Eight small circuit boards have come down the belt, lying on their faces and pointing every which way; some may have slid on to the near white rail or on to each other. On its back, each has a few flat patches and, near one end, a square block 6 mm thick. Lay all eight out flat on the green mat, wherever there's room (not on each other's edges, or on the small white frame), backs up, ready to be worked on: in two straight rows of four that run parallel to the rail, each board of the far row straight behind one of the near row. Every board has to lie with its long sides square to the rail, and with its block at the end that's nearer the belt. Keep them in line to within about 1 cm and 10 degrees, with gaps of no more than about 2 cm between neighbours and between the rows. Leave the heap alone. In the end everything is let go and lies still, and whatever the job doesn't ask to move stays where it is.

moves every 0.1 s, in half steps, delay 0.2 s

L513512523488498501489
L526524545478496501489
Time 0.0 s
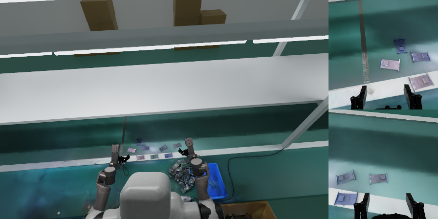C546 R528771407481557580597500523070e554765283 L414774397506560580600500492071e394761274

L548528577468496500482
L553534591460496502488e466452686
L548546605452496507483e480428711
L552550617445494509488e520410723
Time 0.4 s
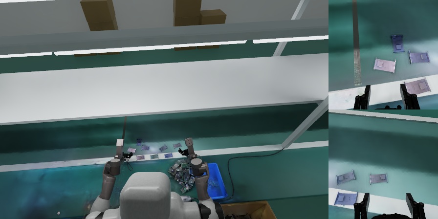C546 R528771407481557580597500523070e554765283 L422781406506574567600497495051e397759294

L546540615449494509482e549400703
L540522602460494508488e565396664
L528516572472496504493
L521514551480496503500
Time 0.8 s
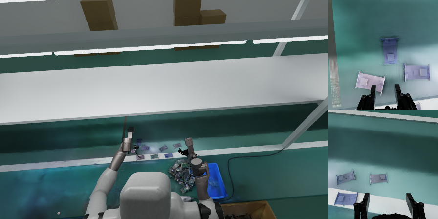C546 R528771407481557580597500523070e554765283 L432791425502592538600498499030e401745325

L513508527488498501500
L503498510e505476518
hold
L496500502
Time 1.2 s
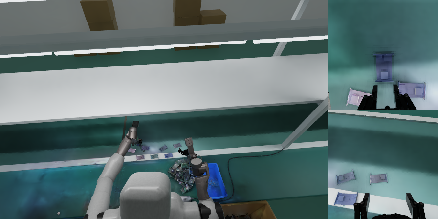C546 R528771407481557580597500523070e554765283 L435793431501596529600499500029e409735338

hold
hold
hold
hold
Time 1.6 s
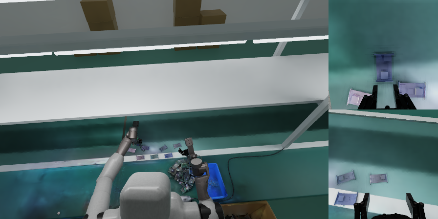C546 R528771407481557580597500523070e554765283 L435793432500596529600500500029e409733339

L499510512
L497522522
L499528520
L501528514e503466520
L502524506e497472514
L488518503
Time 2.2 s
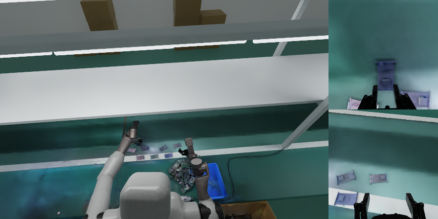C546 R528771407481557580597500523070e554765283 L436798435502596529600497501029e410730341

L494514500
L500510500
L500506500498502500472e498488506
L500506498498500502472e498490506
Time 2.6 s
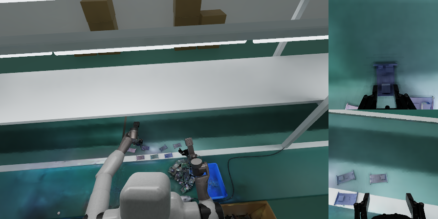C546 R528771407481557580597500523070e554765283 L434800436500596529600499500029e409728342

L498504498500500502483
L498502498500500502486
L498502498500500500486
L500502498500500500486
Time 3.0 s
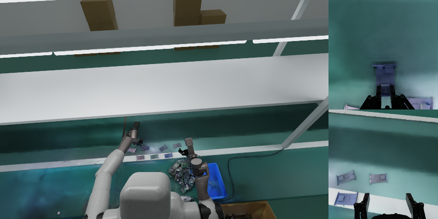C546 R528771407481557580597500523070e554765283 L434801436500596529600500500015e409726343

L500492498
L502480498
L502460500
L502446502
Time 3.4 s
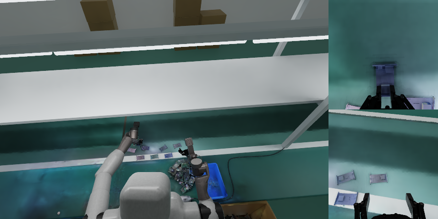C546 R528771407481557580597500523070e554765283 L434800436500596529600500501015e408726343

L502460504e486478507
L502480506e490482505
L494494504
L500496502
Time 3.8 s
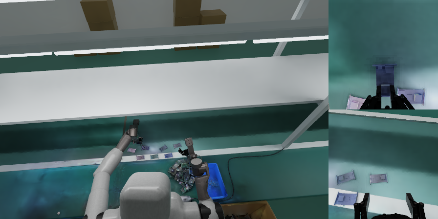C546 R528771407481557580597500523070e554765283 L435793435500596529600500500015e406725343

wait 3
L495492488500520500490
L491488473500538500490
L482490457500554502490
L483492445500566502490e397428480
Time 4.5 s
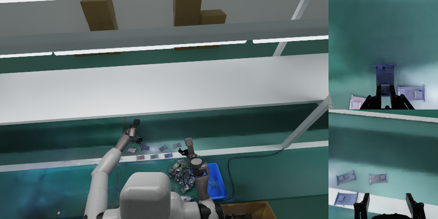C546 R528771407481557580597500523070e554765283 L434791434504596529599499487016e400722342

L469492440500574506490
L472494434500582504490e419396479
L474502422498590502490e431394478
L465506412498598504490e441404475
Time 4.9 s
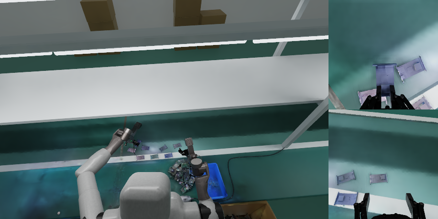C546 R528771407481557580597500523070e554765283 L433790425517595526585499447015e385711338

L459508406496600506490e451422473
L459508410496594508490e465446476
L466506428498580506490
L477502439500576502490
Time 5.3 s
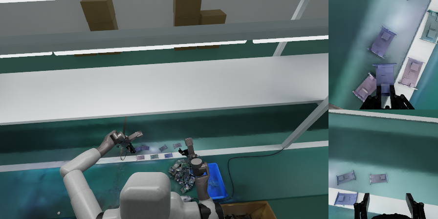C546 R528771407481557580597500523070e554765283 L428791409527596510534500406015e376697334

L477504439500576500490
L479504439498574500490
L477504439498574502490
L477502443500576502490
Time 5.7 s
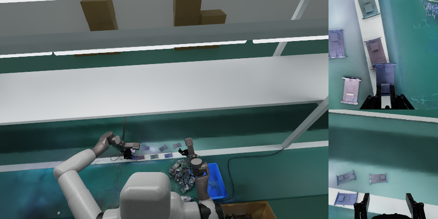C546 R528771407481557580597500523070e554765283 L425791396529596494478500402015e373693332

L477502443500576500490
L479504441500574500490
L479504439500574502490
L481504439498576502490
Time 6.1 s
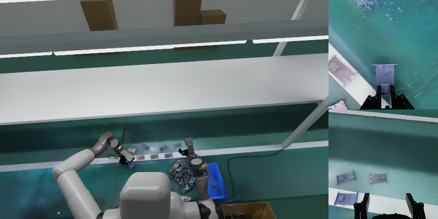C546 R528771407481557580597500523070e554765283 L420792384521596480430501429015e373692332

L483504443498570500490
L485506447500566500490e506482502
L490516455500554500490e506488504
L490524463498544502490
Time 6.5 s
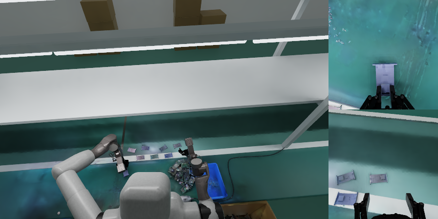C546 R528771407481557580597500523070e554765283 L416793372508596473404501473015e373691332

L497530478498524500490
L505536488498508500490
L504526496
L502516498
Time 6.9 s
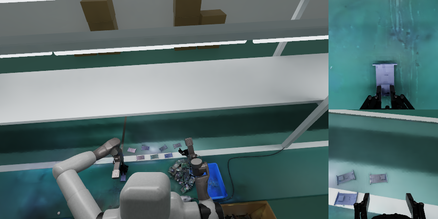C546 R528771407481557580597500523070e554765283 L415798368502596472400500493015e374691332

L500506502500500500514
L502502502500500500511
L502500502500500500508
hold
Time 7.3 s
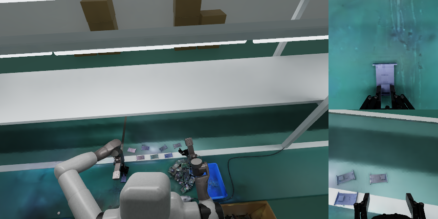C546 R528771407481557580597500523070e554765283 L415800368501596471400499493024e374693333

hold
hold
hold
hold
hold
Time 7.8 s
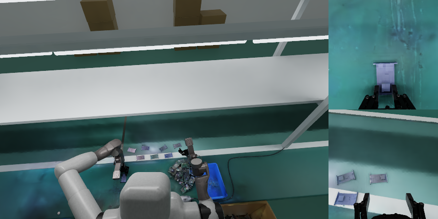C546 R528771407481557580597500523070e554765283 L415800368502596471400499493024e374692333

L500470508502494500500
L499438516502488500500
L496442564510460503500
L496462604516434505500
L491484620518422509500
L493492620517422511500
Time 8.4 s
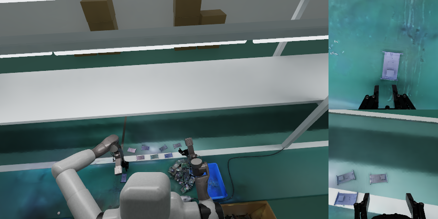C546 R528771407481557580597500523070e554765283 L416791379509597477406500465024e375688333

L495498618513422513500
L498502616511422513500
L498508610509428513500
L498512604507436512500
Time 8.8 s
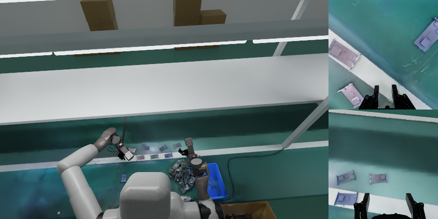C546 R528771407481557580597500523070e554765283 L416790403509599494441500419024e382690338

L499518582503454510500
L501522562502470508500
L498516530500484504500
L500506508
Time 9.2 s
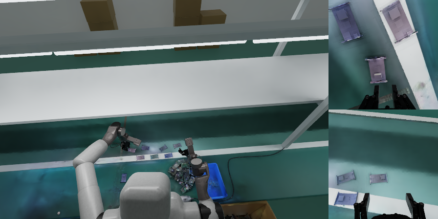C546 R528771407481557580597500523070e554765283 L416793421503600499472500404024e393695345

L496500500
hold
hold
hold
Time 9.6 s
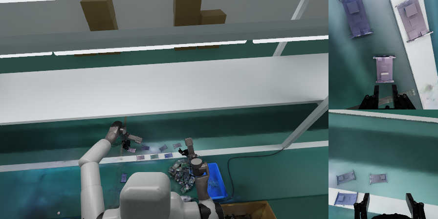C546 R528771407481557580597500523070e554765283 L416793422503600500475500403024e398698347

hold
L506518498
L514536497
L514542495
L506536498
L498522502
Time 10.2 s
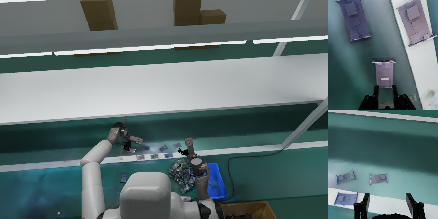C546 R528771407481557580597500523070e554765283 L418799421503600499475500403024e399700347

L500512500
L500504500502502500476
L500504502502502500476
L498502500500502502486
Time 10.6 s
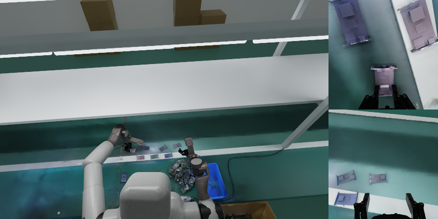C546 R528771407481557580597500523070e554765283 L418801422503600500475500403015e400703347

L498502500500500502486
L498502500500500500486
L498490500
L498480500
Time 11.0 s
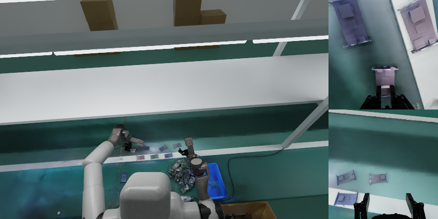C546 R528771407481557580597500523070e554765283 L418801422503600499474500403016e400702347

L498458500
L500442502e490452499
L502458504e498464500
L494482506
